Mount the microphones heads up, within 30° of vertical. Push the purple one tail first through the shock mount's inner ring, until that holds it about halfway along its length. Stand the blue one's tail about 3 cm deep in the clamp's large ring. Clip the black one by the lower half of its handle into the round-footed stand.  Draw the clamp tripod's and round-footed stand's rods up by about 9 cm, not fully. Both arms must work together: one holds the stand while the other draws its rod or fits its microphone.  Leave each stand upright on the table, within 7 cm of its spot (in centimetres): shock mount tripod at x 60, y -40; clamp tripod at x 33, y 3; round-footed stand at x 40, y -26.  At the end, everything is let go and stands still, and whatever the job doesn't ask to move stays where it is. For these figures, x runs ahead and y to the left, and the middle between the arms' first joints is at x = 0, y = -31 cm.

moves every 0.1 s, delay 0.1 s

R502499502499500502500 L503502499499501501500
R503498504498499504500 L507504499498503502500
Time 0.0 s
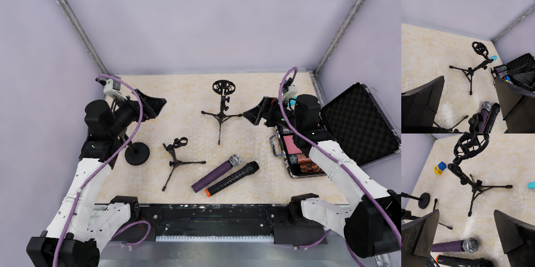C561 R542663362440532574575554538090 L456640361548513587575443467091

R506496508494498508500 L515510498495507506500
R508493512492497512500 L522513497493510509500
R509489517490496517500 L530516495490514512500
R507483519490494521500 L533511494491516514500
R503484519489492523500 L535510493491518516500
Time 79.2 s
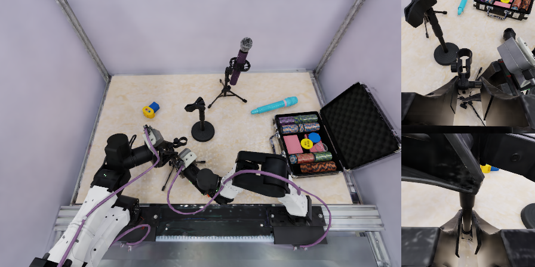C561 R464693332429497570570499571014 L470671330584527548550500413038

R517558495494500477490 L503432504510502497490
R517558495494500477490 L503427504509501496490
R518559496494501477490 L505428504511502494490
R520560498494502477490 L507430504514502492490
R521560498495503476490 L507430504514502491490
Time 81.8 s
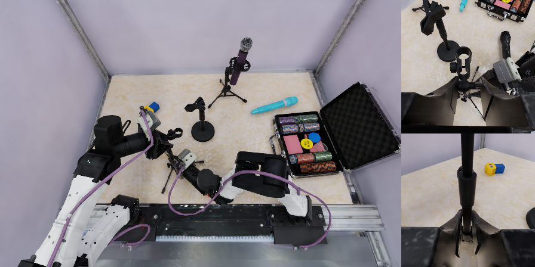C561 R462692330427494568568501573014 L468655330580537548553494416039

R522564499494503474490 L508472500510505494490
R522564500494503474490 L508480500509506496490
R521564499494503474490 L507485500508506497490
R520564499494503474490 L507488500507506498490
R520563498494502474490 L506490500506505498490
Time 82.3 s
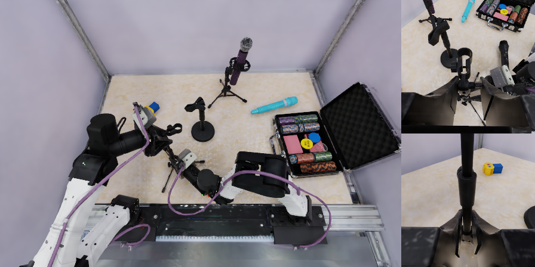C561 R463692331428494569569500572014 L469649331581531550554496416039

R519563497494501475490 L505493500506504499490
R518563496493501475490 L504494500505504499490
R518563496493500475490 L503495501504503499490
R517563496493500475490 L503495501504503499490
R517563496493500475490 L502496502503502499490
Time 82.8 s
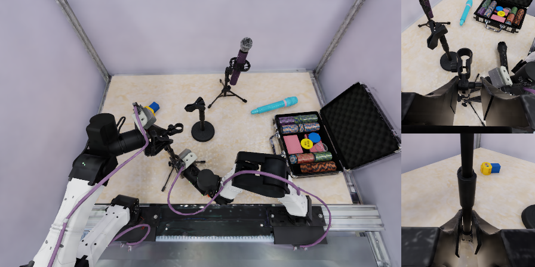C561 R463692331429495570570500571014 L469648330582529548551497414039

R517563496493500475490 L502496502503501499490
R517562496493500475490 L502496503
R517562496493500475490 L501496503
R514549496494500480490 L500511501498500501490
R512535496496500485490 L499526498493499502490
R511531497496500487490 L498531498492499503490
R508516497498500492490 L498531498492499503490
R505501498499500498490 L498530498492499503490
R504499498 L498530498492498503490
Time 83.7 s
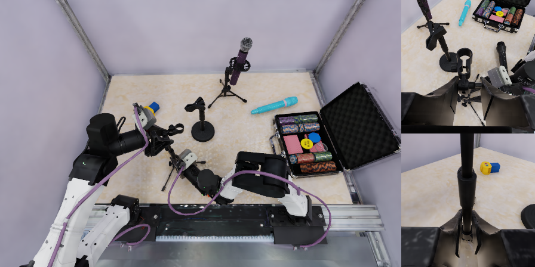C561 R464692331429495570570499571014 L470648330583529547550498413039

R501484499501500504490 L497530498492498503490
R497470499502500509490 L497531499491498503490
R497471500502500509490 L496533499491497503490
R498474500501500508490 L496534499490497504490
R497474499501499508490 L495533499489496504490
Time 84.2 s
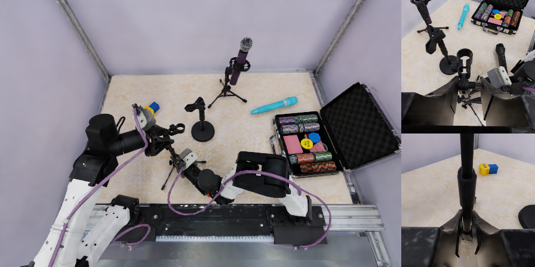C561 R464691332430494571571499570014 L471647330585526546548500412039

R497473499501499509540 L496520502493497503490
R497471499502499510540 L498506505499497502490
R496469499502499510540 L497502504500497502490
R497468500502499511510 L493503509502494503490
R498472500502499509506 L490505512501492504490
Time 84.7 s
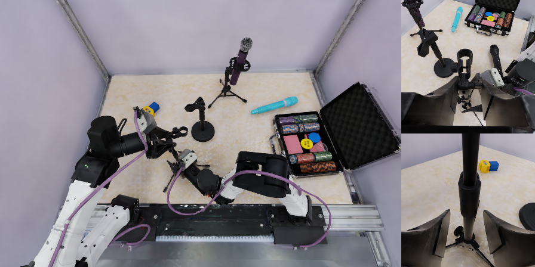C561 R464692331430496571571498570056 L473647327588523542543498410038

R499478499501500506500 L489507513500491505490
R504490496500500501500 L489510513499491505490
R509500492498500496500 L489510513499491505490
R518501485497500494500 L489509512500491505490
R524501478497501492500 L490508511500491505490
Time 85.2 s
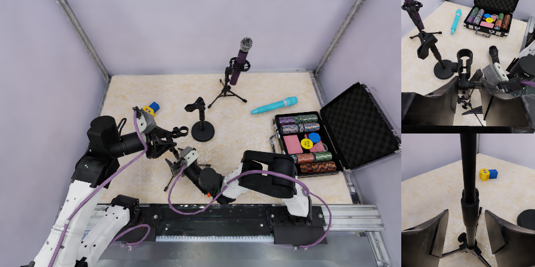C561 R466686330429494570570500571059 L473646328588522541543499410038

R529495480495504494500 L490508510500492505490
R533492486494507495500 L492507508499493504490
R537493502491513496500 L494503505499496503490
R541496514489518497500 L497499503
R541504525486521497500 L499492502
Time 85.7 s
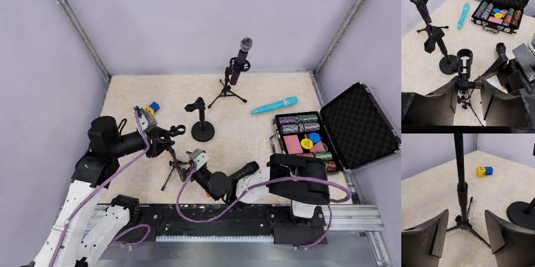C561 R475678325431497573573502569059 L471648330584526547549500413038

R543512532485524496500 L499487501
R535518527487519494500 L500487501
R535520529487520495500 L500480500
R535517530487521496500 L501473500
R528513526489518497500 L501473500
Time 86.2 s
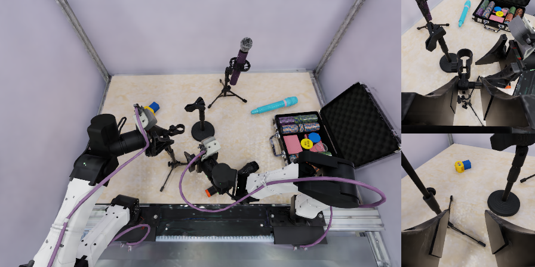C561 R486677333447508585585511552059 L470647330583528547550499413038

R530508529489520499500 L500471501503500498490
R531506531489521500500 L499473500
R527507526490518499500 L499477500
R532507529490520499500 L494476504501498499490
R533509529489520499500 L488478507501496499490
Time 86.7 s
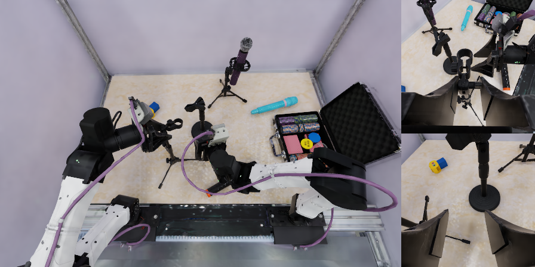C561 R496677343465518592593517532059 L469640331583528549551500414038

R529509524490518499500 L489481506501496499490
R533508528490520499500 L482483510502494498490
R534509527489520499500 L477486513502493498490
R530507523491518499500 L478487512502494498490
R533507525491519499507 L476487514503494498490
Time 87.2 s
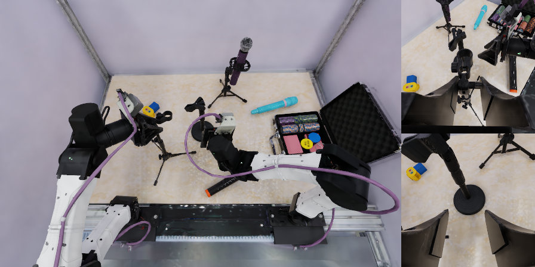C561 R504678353482529594597522512059 L460638337575529560563499422038

R534510523490519498507 L476487513503495498490
R532509522491519498505 L477486512503495498490
R535511525490520498505 L474486514503494499490
R536516524488520497505 L474487515504494499490
R534519521489518496500 L477487512504495498490
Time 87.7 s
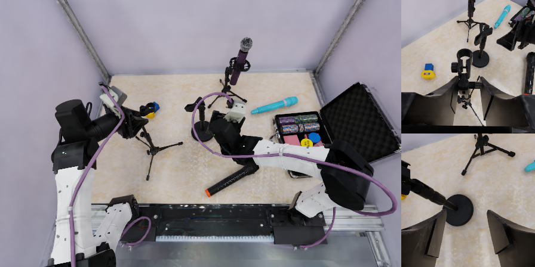C561 R514677362498537593596527491068 L447638345564530571575499434038

R537520523487520496500 L474489514504494498490
R539520523486521497500 L473489515505495499490
R531518518488517497500 L482486512506498499490
R535519518487518497500 L482487512507498500490
R536521516485518497500 L485487512507499500490
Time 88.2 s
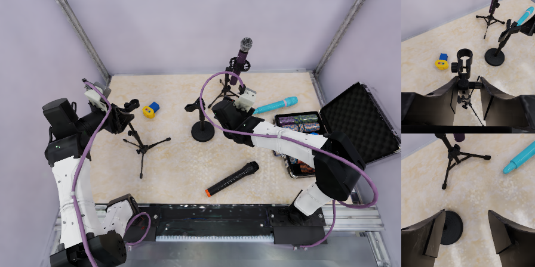C561 R526678373518547586590527466070 L434641350552532579584496446038

R529519514487515497500 L489486509507500500490
R535520517487517497500 L491491509506501500490
R538522515485518497500 L495496507506502500490
R531520512487515497500 L498496505506503500490
R536520514486517497500 L500503504505503500490
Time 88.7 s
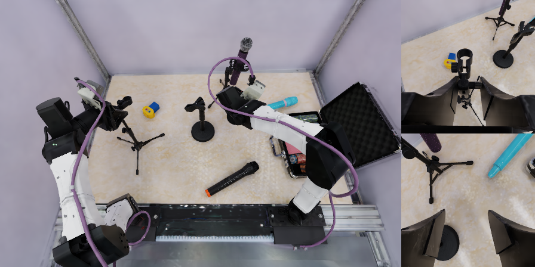C561 R536680383533558574580525445070 L427641354547530583587499451038

R539522512485518497500 L502511503503504499490
R532519510487515497500 L504512501503504498490
R537522511486517498500 L505511500503504498490
R540524508484518498500 L505509500504504499490
R534521508486516498500 L506504500505504499490
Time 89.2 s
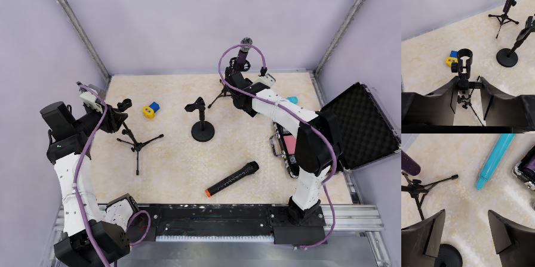C561 R547683390544567560567520429070 L426647354546530583588498452038

R539523508486517498500 L507501500505504499490
R542526505484517498500 L506501499504504499490
R536523504486515498500 L506502499502504499490
R540526505485516498500 L506502499502504498490
R541529501484516498500 L506501499501504498490
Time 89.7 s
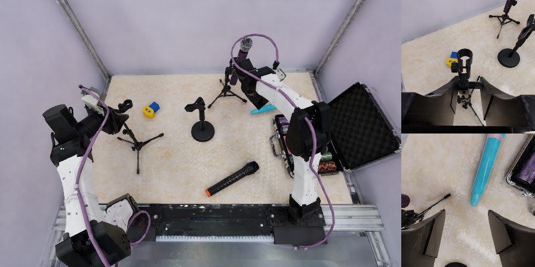C561 R558686397551573546553516417070 L426648355547528584587500451038

R538528502485515498500 L506501499501504498490
R537528499485514498500 L506501498501504498490
R533527494486512497500 L506501498501504498490
R526523493487510497500 L506501499501503498490
R522521492489508497500 L504501499
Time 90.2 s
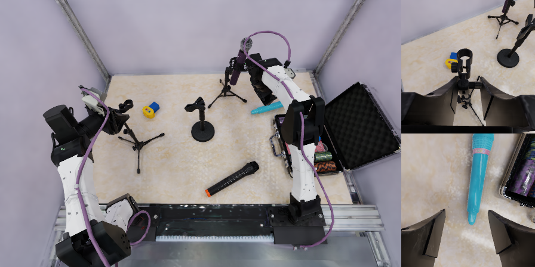C561 R570692402555578530537509408070 L427648354548527583586500450038

R519519492490507497500 L503500499
R517518490490505497500 L502500499
R516517491491505497500 L502500499
R516517491491504497500
R517518492491505497500
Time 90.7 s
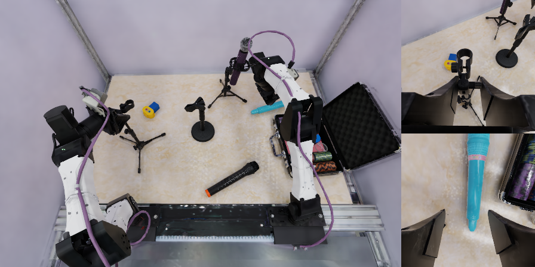C561 R573694404555580525532507406070 L427648354549526583586500449038

R517519493491505496500
R515518492491504496500
R512516490491503496500
R510514488491502496500
R509512490493502496500
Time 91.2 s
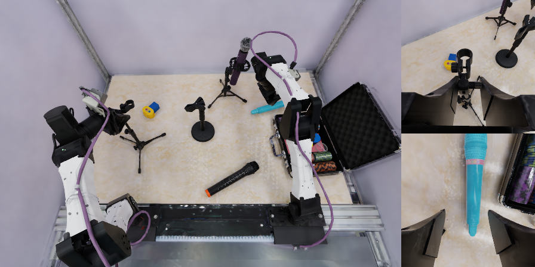C561 R575695404556580522529506405070 L427648354549526583586500449038

R510513490493502496500
R510514490493502496500
R509513491493501496500
R508509494495501497500
R506502497498500497500
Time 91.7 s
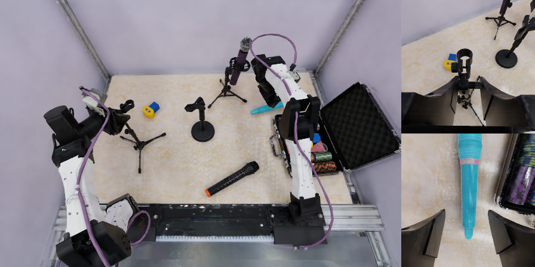C561 R576698402557581517528500404070 L427648354549526583586500449038

R503496500
R502494502
R501494502
R501495501
R500495501
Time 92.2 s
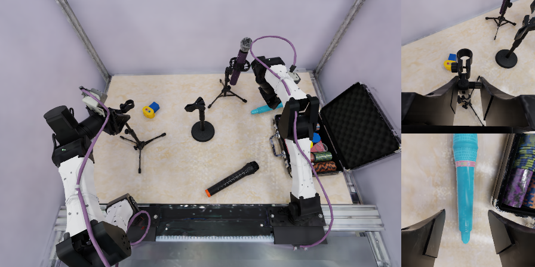C561 R578699401559580515528498404070 L427648354549526583586500449038

R499496501
R499496501
R499496501
R499496500
R499497500
R499497500
R499496501
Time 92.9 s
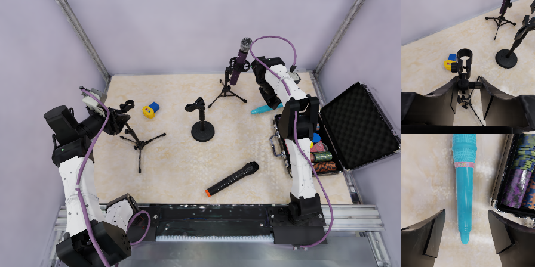C561 R578699401559579515528497404070 L427648354549526583586500449038

R499497501
hold
hold
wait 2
R502503501500500500493
R504506502500500500493
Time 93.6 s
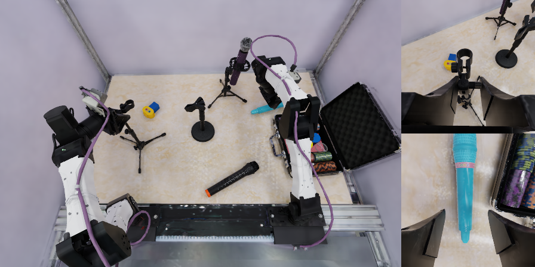C561 R578698401559579516528498404069 L427648354549526583586500449038

R509512505500501500493
R514518506
R519523507
R520527506
R517526506
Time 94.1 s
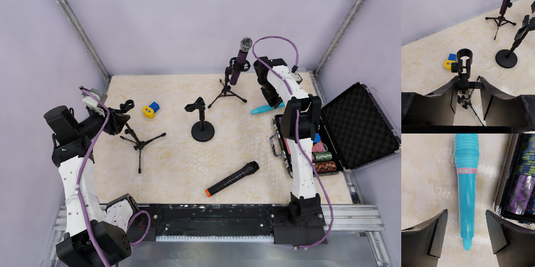C561 R581702403559579516527499404062 L427648354549526583586500449038

R510520506
R507520505
R506521503
R507522502497499501500
R509522501497500501500
